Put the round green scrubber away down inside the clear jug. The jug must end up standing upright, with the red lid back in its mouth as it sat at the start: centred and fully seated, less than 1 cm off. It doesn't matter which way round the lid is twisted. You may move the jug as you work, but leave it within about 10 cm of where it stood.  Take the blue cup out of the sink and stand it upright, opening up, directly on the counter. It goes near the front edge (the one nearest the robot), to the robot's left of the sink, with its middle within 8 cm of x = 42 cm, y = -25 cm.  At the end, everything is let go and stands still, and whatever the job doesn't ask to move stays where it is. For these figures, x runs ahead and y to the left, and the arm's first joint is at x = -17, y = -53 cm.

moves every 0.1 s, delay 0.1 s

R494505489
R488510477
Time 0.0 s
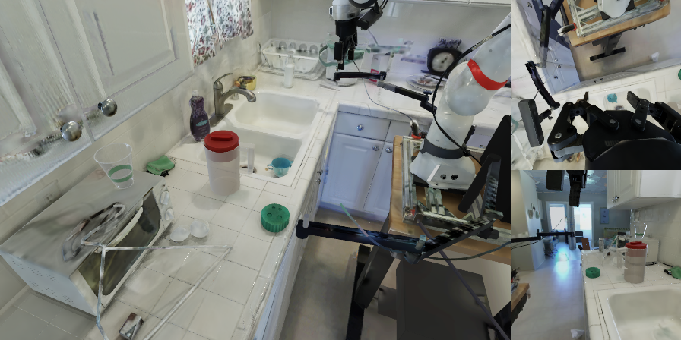C539 R586605536520598502442513419088e669515467

R481516466
R477519459
R476521457
R482516469
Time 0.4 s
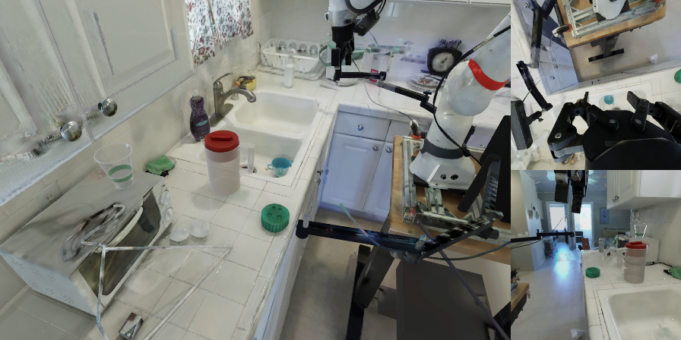C539 R582609527521598502444514419088e668515466

R482516470
R481517469
R478519463
R483516470
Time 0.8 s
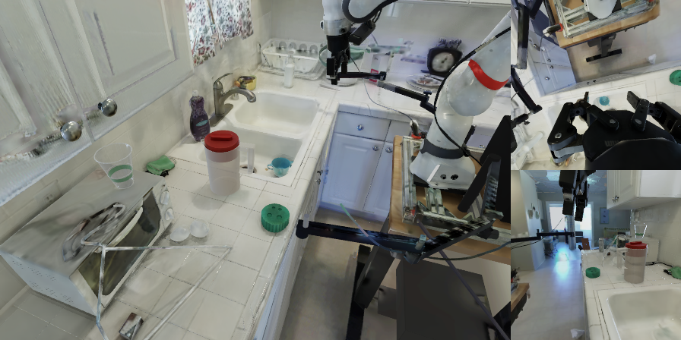C539 R576614516521598502444514419088e666515466

R482516469
R481516468
R478518463
R482515470
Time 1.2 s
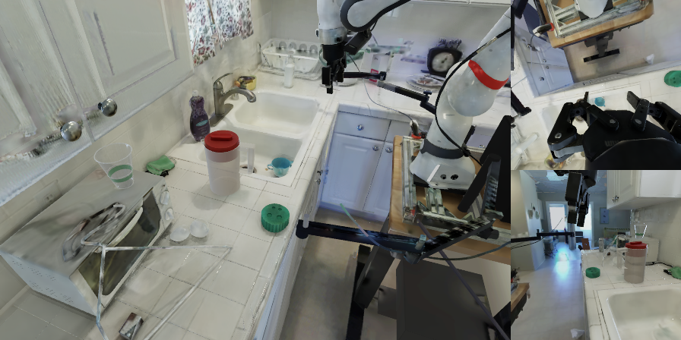C539 R571618508521598502444514419088e664515466

R482517469
R481518467500503502500
R478520463500503502500
R482516470500503502500
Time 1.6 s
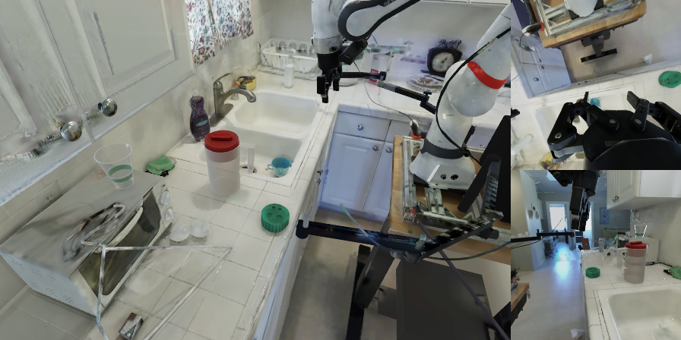C539 R565623497521598503443514419088e660515466

R482517469500503502500
R481518468500504502500
R478520463500505502500
R482516470500505502500
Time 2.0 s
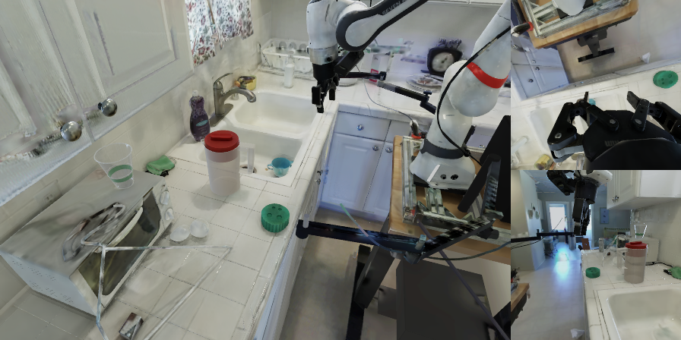C539 R561627489520598503442514420088e657515467

R481517469500505502500
R479517468500506502500
R476519463500507503500
R479515470500506502500
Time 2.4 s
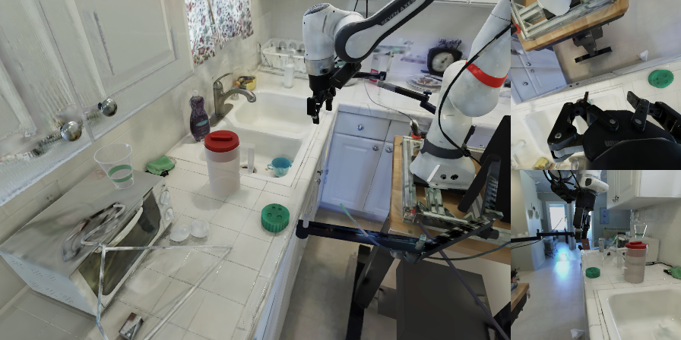C539 R556633478519598503439514422088e652515467

R478516469500507502495
R476517467500508502495
R474520463500509503500
R478516469500507502500
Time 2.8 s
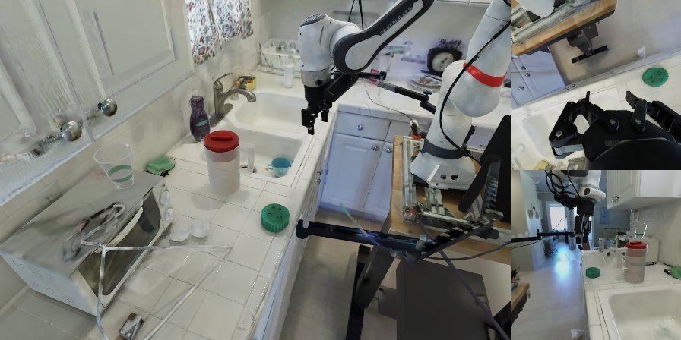C539 R551638469517598503434514426082e646516467

R478517468500508503500
R477518468500510503500
R475521464501511504500
R479517471501509503500
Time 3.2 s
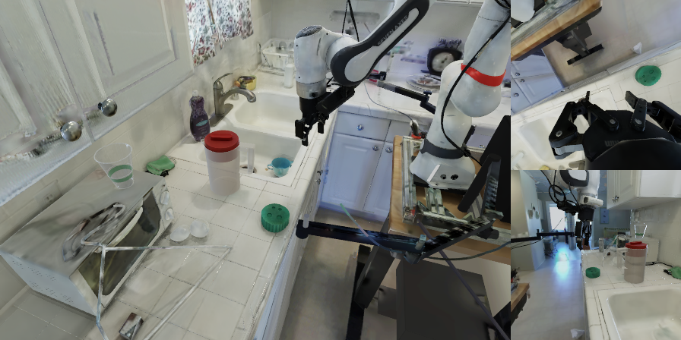C539 R546643460515599503428513432082e640517467

R479519471501509503494
R477520471502511503494
R474522468503512504500
R478518474503509503500
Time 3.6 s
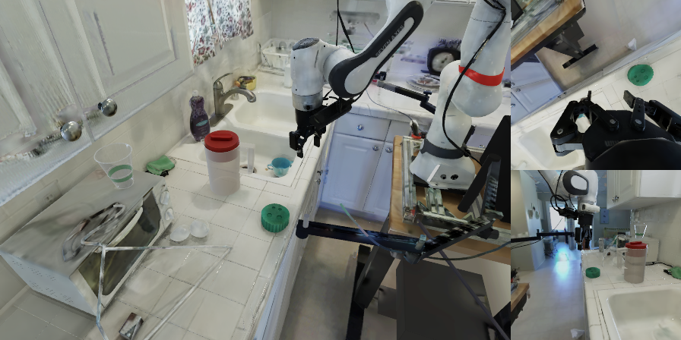C539 R542648451513599502422511438076e634519466

R478520472503510503500
R476521471503512504500
R474524468503514505500
R478519474503510504500
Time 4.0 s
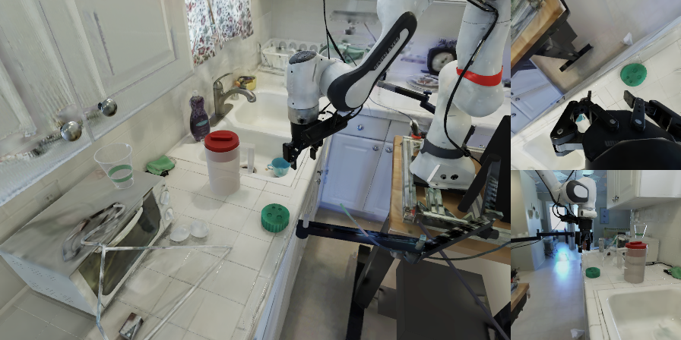C539 R537655441510599503415510449076e626522465

R478521473503511503493
R476521471503512504493
R473524467503514505495
R478520474503511504500
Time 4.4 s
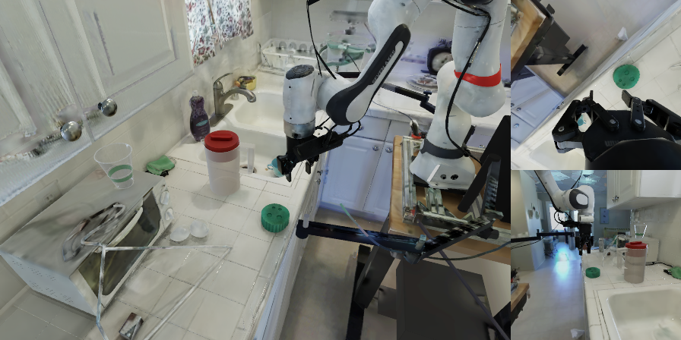C539 R532661432508600504409509459069e619526463

R477522474503511504500
R475522473503512504500
R472524469503514505500
R477520475503511504500
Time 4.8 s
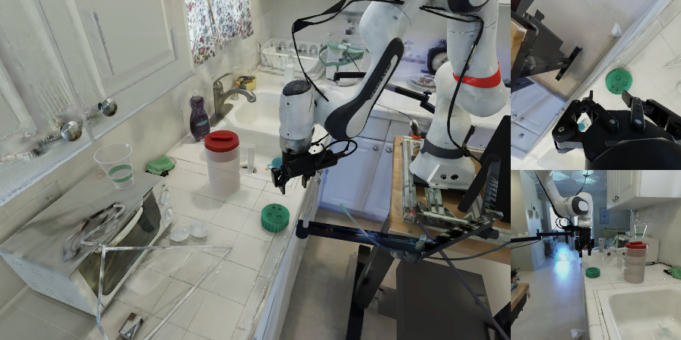C539 R528667424505600506405507470070e612531460

R476521474503511504492
R476521476503511505492
R476519476503511505494
R478518478503509504500
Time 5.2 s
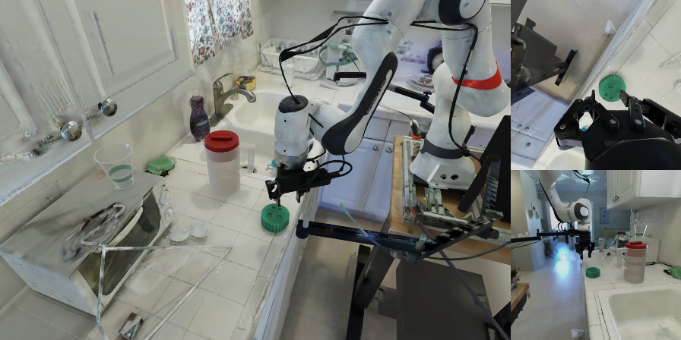C539 R523672416503600508402505480061e606536456

R480515481502508504500
R482513486502507504500
R484510489502506503500
R486508492502505503500
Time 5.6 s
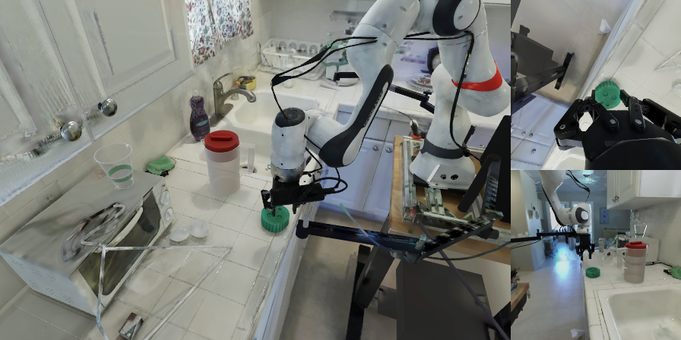C539 R520676411502600508401503487061e603540452

R487507493502504503500
R488506493502504503500
R489506493502503503500
R490506493502503502500
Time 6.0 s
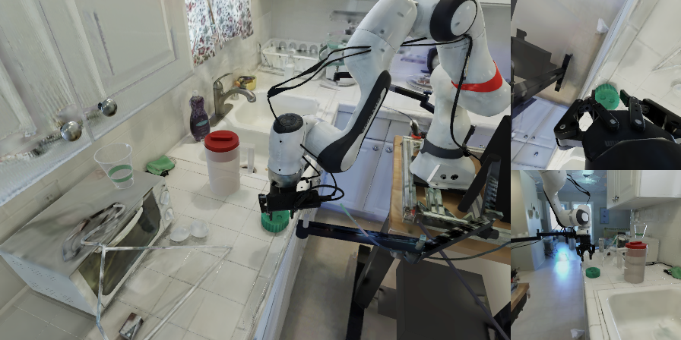C539 R518678408501600509400502491061e601543450

R491504496502503502500
R492503498502502502500
R493501501
R494500502
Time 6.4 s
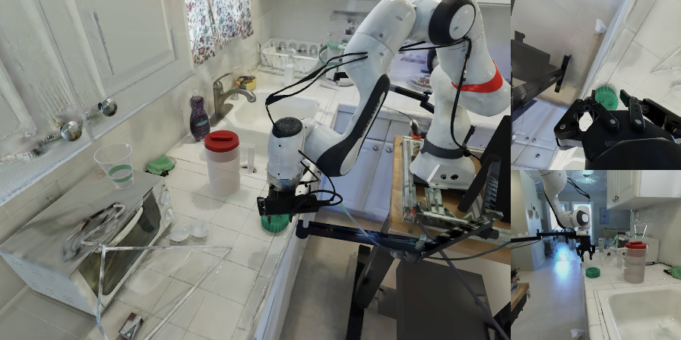C539 R517679406501600509400501492061e601544449

R495500502
R495500502
R497500501
R498501500
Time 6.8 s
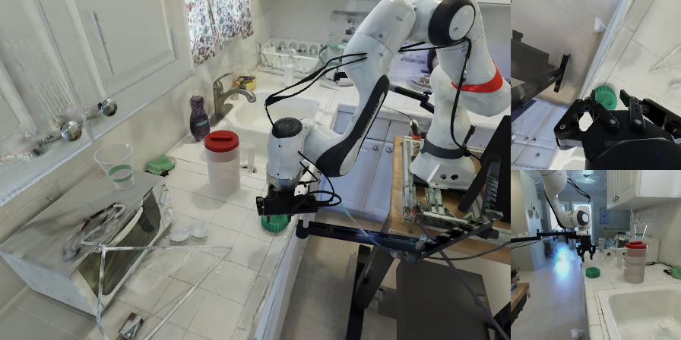C539 R516679407500599510400500493061e600545449

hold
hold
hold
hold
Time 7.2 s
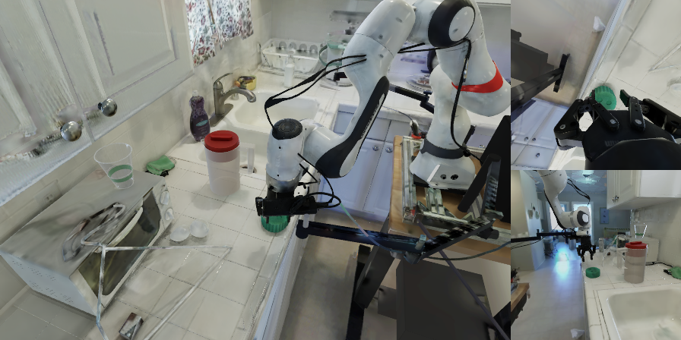C539 R516680407499599511400500493061e600545448

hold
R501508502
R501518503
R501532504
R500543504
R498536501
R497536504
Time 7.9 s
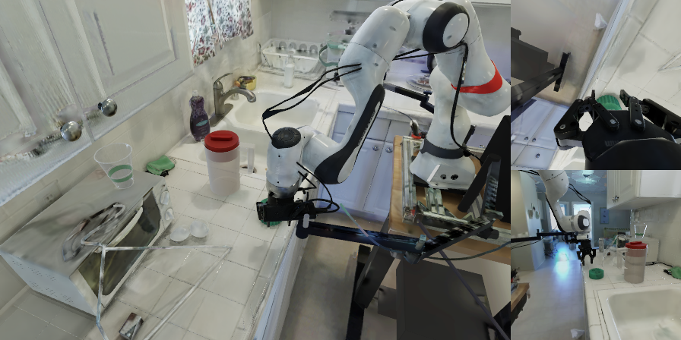C539 R517689409501599512400502493061e597549448

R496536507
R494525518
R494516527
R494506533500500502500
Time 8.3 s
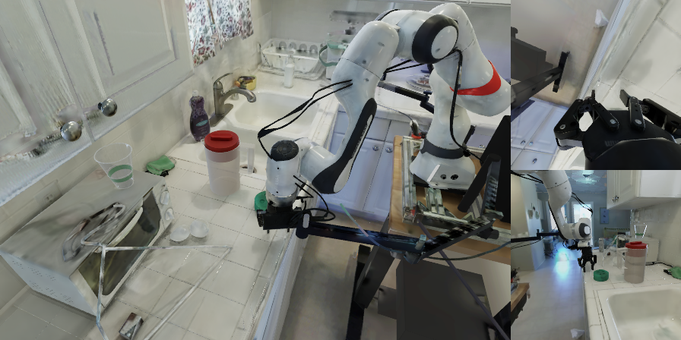C539 R517698414501599513400501494061e594554447

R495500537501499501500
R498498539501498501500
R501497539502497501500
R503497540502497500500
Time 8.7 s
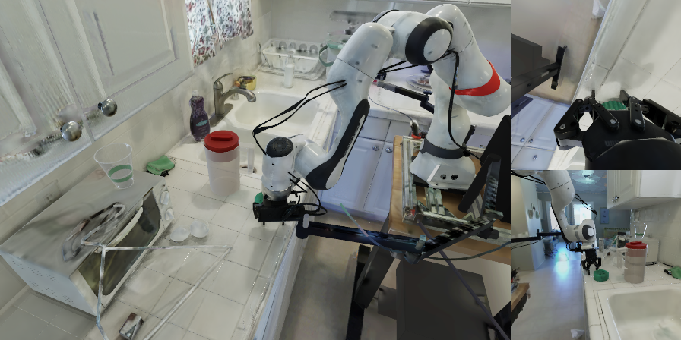C539 R513699425500599517400500496062e593555449

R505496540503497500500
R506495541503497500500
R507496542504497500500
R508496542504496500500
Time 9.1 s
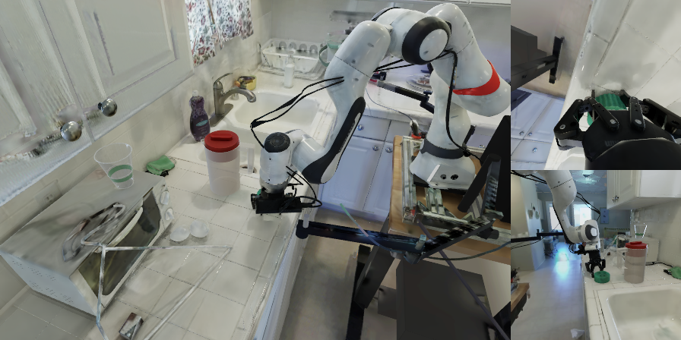C539 R512699437499597523400500495062e593554451

R508496542504495500500
R510496541504491500500
R512496540504487500500
R514496538503481500500
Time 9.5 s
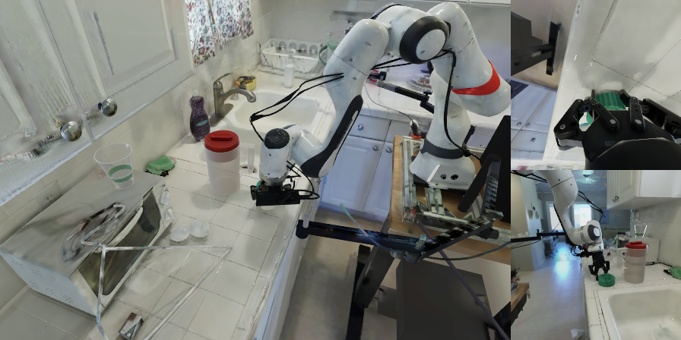C539 R511699449497595530400500490062e593553453

R517497537502476500500
R517497533501473500500
R518497531501472499500
R517497528500471499500
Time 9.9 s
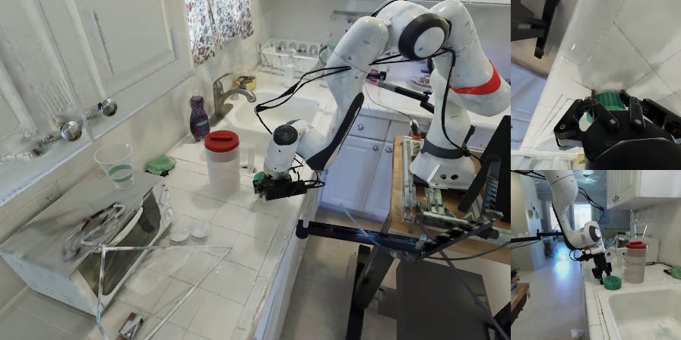C539 R512699460488594533406499467062e594551455

R515497526500471499500
R512497525499471499500
R510497524499471499500
R500500500500500500500
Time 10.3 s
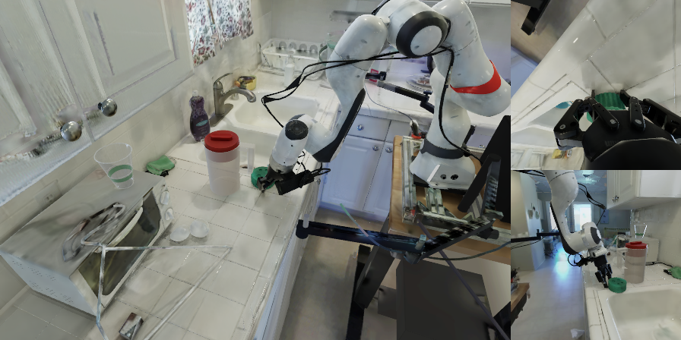C539 R512699467480592532416500446062e595550456

R500500500500500500500
R500500494499504500500
R501500494
R503501498
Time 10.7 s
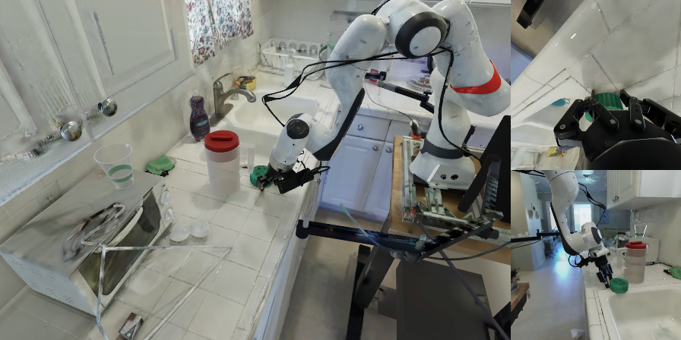C539 R511698467478592532416499445062e595550456

R504501500
R504501500
R503501500
R503501499
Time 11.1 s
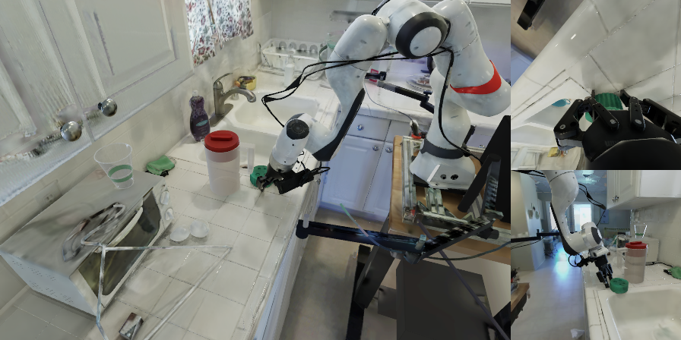C539 R511698468479592532415500447062e595550456

R502501498
R502500498
R502500499
hold
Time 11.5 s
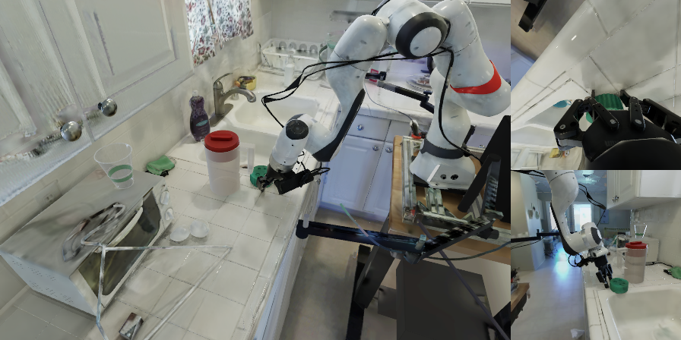C539 R511699467480592532415500447062e595550456

hold
hold
R501495501500498499500
R501490501
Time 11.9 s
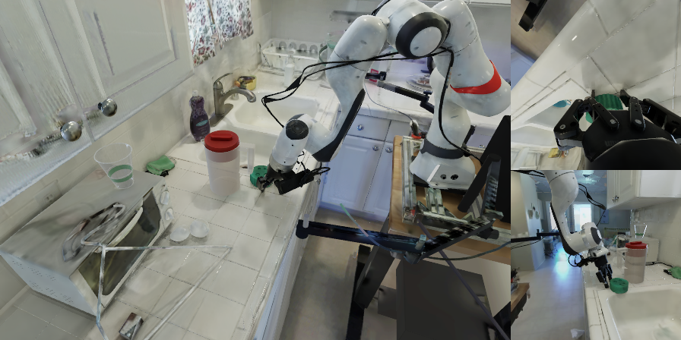C539 R511699467480592532416500446062e595550456

R501489506500490499500
R501489510499483500500
R500490517499477500500
R498492521498474501500
